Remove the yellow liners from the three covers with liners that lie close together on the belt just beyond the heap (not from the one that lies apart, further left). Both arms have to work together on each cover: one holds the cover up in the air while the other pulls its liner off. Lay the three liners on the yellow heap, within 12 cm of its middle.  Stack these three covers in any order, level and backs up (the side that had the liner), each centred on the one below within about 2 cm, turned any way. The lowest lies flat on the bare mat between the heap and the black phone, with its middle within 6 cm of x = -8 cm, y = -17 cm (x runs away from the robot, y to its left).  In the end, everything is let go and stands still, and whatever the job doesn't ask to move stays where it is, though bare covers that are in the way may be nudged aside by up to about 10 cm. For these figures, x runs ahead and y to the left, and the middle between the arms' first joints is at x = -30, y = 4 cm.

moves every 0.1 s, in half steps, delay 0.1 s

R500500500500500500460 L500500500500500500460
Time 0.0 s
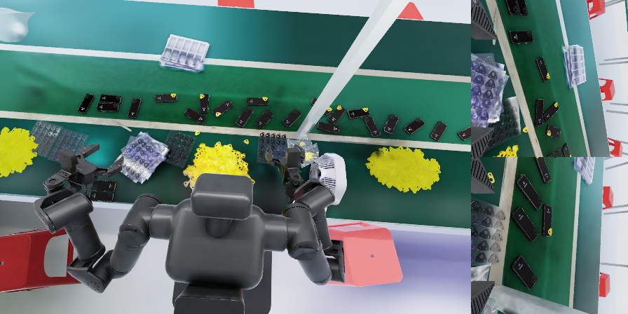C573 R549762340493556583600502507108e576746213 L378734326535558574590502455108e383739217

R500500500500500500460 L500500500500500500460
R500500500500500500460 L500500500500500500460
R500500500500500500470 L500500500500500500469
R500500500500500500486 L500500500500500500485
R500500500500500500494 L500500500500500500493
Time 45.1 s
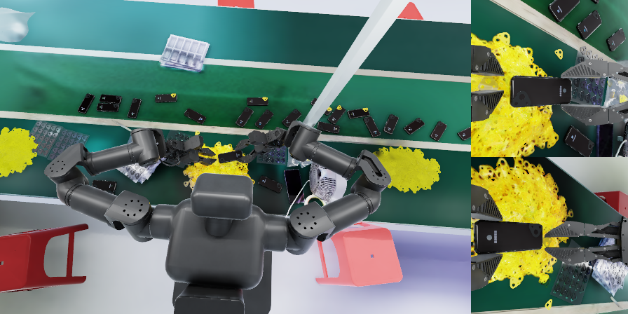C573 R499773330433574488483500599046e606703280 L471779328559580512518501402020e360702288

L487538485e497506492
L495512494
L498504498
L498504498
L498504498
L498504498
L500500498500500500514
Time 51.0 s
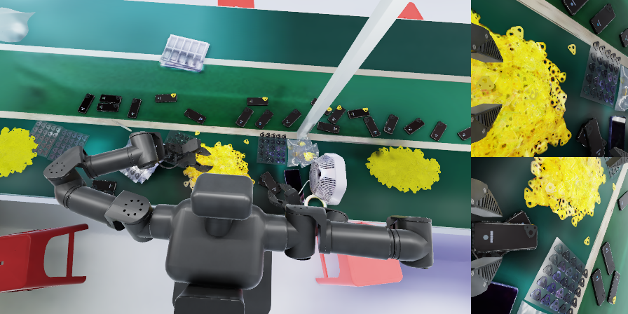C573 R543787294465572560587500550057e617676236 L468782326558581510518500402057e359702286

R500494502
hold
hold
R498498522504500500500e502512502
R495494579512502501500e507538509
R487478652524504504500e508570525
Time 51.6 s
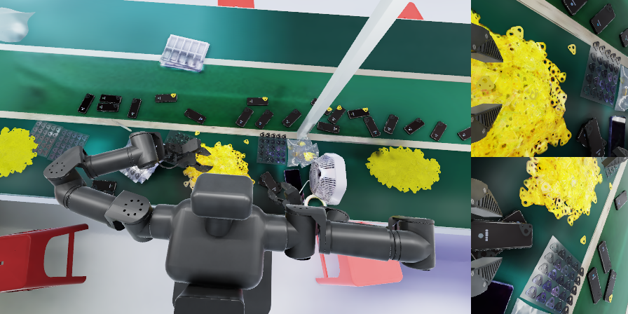C573 R543785297466571562587499549057e616676236 L468782326558581510518500402057e359702286

R473446715535506505500e508590545
R458402751541506508500e502594568
R440356752543502514500e493580585
R437334720537502515500e486560590
R440340666529500514500e485536582
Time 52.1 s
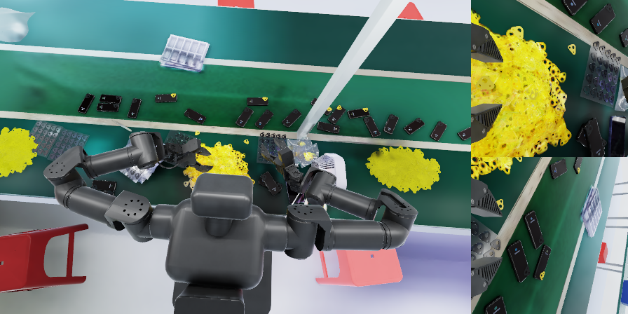C573 R534766350465549580590494543057e617695249 L468782326558581510518500402057e359702286

R457382602521498510500e489514555
R484446544510498503500e494504523
R497488510
hold
hold
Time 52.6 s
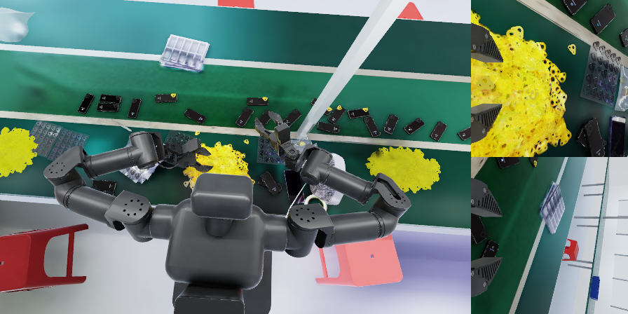C573 R527747368462538584590494543057e615699260 L468782326558581510518500402057e359702286

hold
R502504502e498502502
R505514514498502500500e497508510
R509528529496504498500e492514521
R510542543492504497500e487520533
R513550557490504497500e482524542
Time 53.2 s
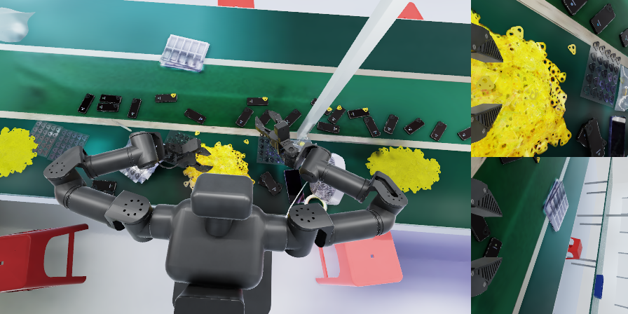C573 R528752372464540584591494542057e613701263 L468782326558581510518500402057e359702286

R514556567490506497500e476526550
R512564573488506495500e469528559
R507568578486506495500e464528565
R503568582484506495500e456524572
R497568581484506495500e448520575
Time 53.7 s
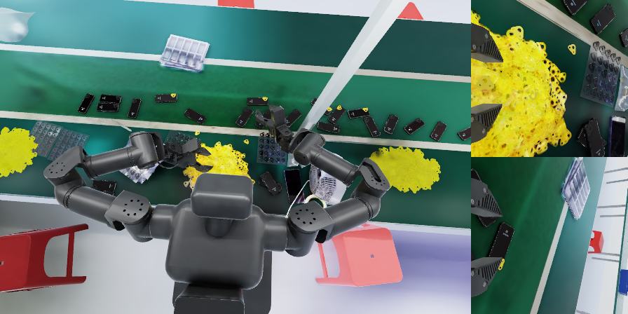C573 R531767387469551580592496538057e607707275 L468782326558581510518500402057e359702286

R495560581484506495500e443516577
R489556577482506496500e436512576
R485546576483506493500e430506576
R478538570484506495500e426500573
R476530564486506495500e424494567
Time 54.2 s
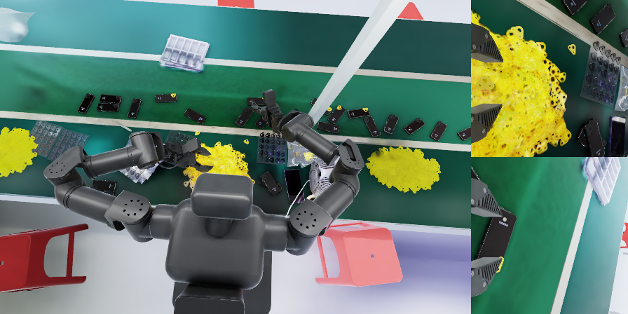C573 R528785408476566571594498534057e590711296 L468782326558581510518500402057e359702286

R475518558488506495500e423488561
R472510551488504495500e422484553
R474500546488504497500e426482547
R475494540490506499500e431480538
R477488534494506499500e439480531
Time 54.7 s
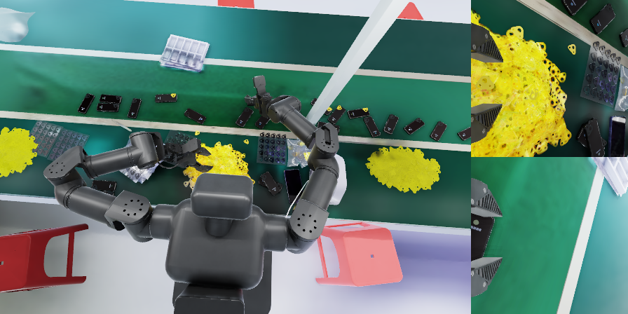C573 R521790420481576562596500529057e571709309 L468782326558581510518500402057e359702286

R478486528496502496500e446482525
R484486521496502498500e453486518
R487488515e467488513
R493492511498502498500e481492508
R499494506e488496505
